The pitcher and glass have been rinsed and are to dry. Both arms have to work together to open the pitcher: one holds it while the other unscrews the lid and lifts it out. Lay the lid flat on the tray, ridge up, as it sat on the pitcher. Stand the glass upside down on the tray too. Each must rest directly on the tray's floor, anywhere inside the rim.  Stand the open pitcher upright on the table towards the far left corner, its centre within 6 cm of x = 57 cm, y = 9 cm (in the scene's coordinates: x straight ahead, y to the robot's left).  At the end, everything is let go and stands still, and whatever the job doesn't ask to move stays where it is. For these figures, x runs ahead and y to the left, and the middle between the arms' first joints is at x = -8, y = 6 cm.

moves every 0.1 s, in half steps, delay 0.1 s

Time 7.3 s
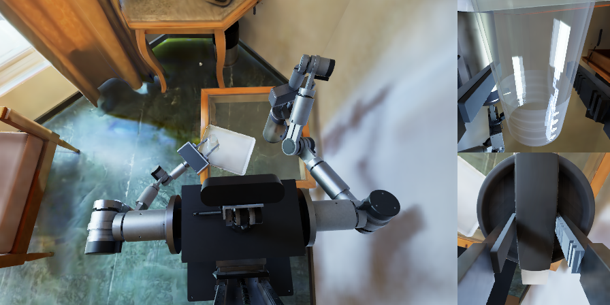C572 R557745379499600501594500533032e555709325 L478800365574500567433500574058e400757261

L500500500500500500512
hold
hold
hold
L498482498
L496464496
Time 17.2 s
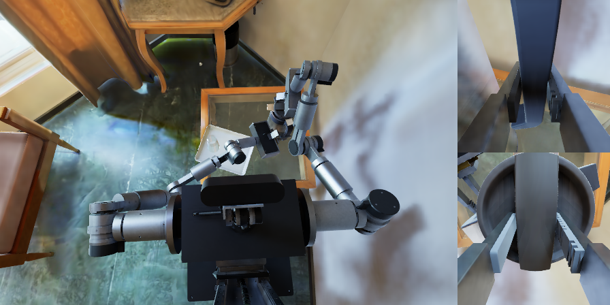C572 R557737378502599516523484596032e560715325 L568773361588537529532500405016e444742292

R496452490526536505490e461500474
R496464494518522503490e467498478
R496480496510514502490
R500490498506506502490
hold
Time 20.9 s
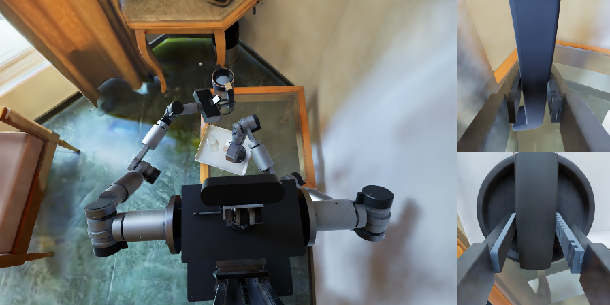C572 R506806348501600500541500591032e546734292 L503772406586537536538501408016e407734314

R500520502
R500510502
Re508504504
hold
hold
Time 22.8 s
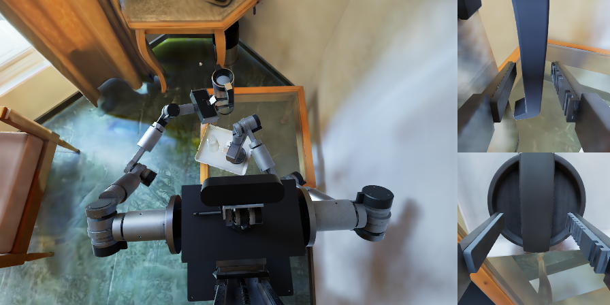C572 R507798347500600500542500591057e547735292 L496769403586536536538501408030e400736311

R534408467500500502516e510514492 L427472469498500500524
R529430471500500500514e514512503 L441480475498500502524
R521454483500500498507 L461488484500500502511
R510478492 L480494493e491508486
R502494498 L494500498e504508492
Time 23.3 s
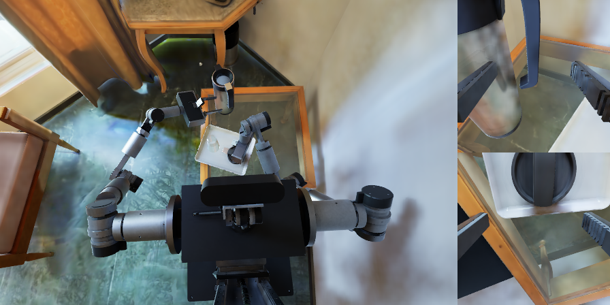C572 R513782341500600500542500591080e548736290 L483764398586537536538501408063e389737306

hold
hold
hold
hold
hold
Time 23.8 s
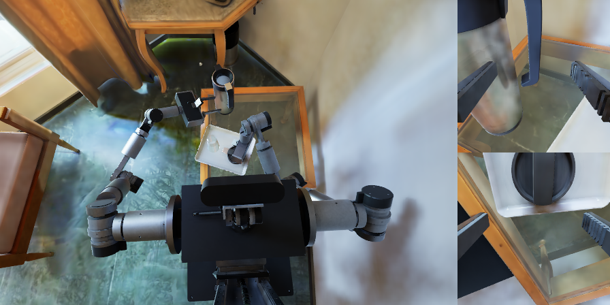C572 R513782341500600500542500591080e548736290 L483764398586537536538500408063e389738305

hold
hold
hold
hold
hold
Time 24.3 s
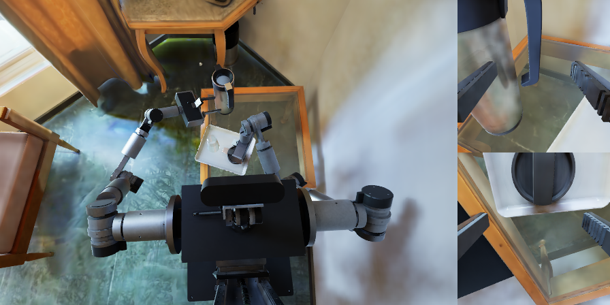C572 R513782341500600500542500591080e548736290 L483764398586537536538500408063e389738305

hold
hold
hold
hold
hold
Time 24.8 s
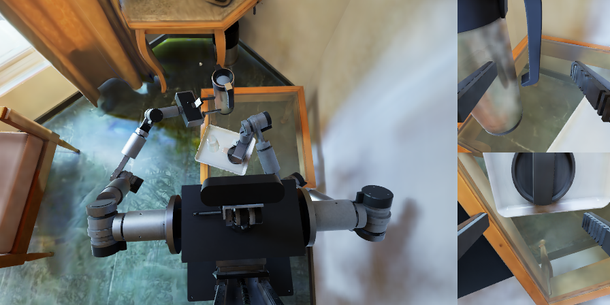C572 R513782341500600500542500591080e548736290 L483764398586537536538500408063e389738305

done
